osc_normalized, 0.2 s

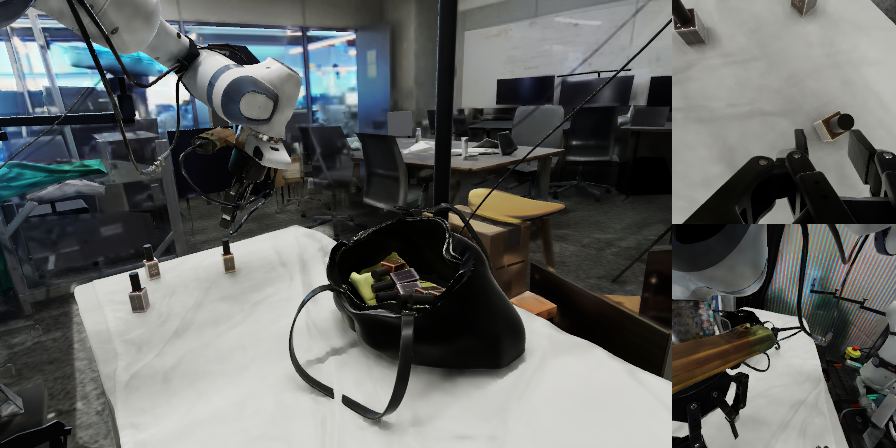R 567 360 139, -35 30 -89, 60 80 3, 36. Camera 317 -473 397, 51 80 -32, 83 -55 -4

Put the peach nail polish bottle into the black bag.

[-0.013, 0.042, -0.046, 0.003, 0.024, -0.025, 0.16]
